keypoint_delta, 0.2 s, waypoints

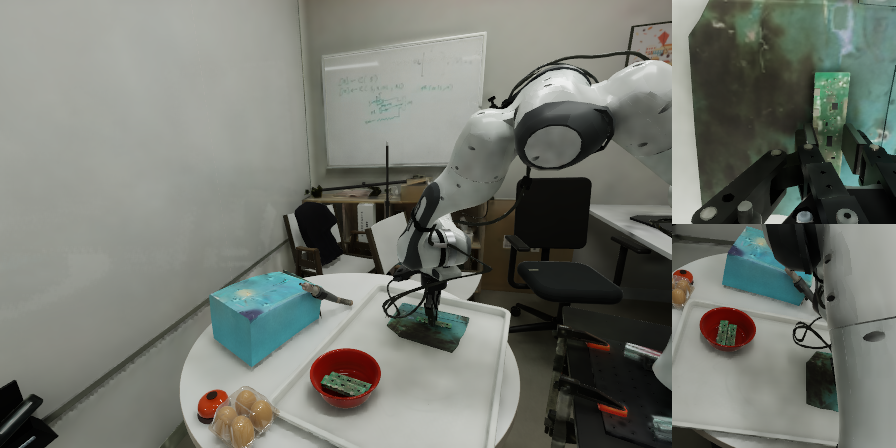R 270 565 876, 1 100 0, 47 0 88, 25. Camera 590, -1 27 96, 100 5 0

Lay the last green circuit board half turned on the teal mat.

R499502504511499524487499479
